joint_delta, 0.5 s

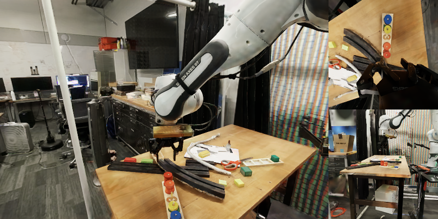R joints 8 9 -3 -127 0 138 41, 552 41 144, 2 0 -100, 59 80 1, 63. Camera 130 459 508, 69 -68 -24, -70 -71 -2

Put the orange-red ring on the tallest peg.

R501478502482493482509499
